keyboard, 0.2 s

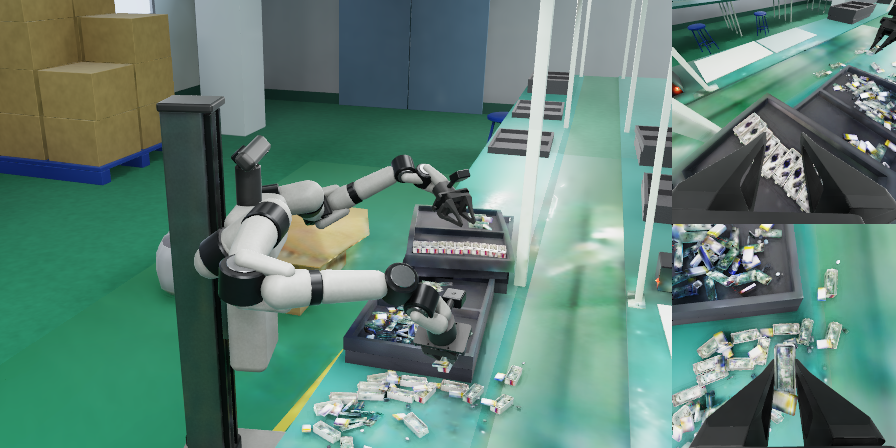R 227 764 1292, 22 87 45, 91 -1 -41, 23. L 356 671 1858, 43 49 -76, -87 2 -48, 40. Base. Camera 875, 0 34 94, 100 0 0

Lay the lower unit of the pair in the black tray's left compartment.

R> d4 r2 w19 i1 q1 x11 L> a2 f1 s15 e3
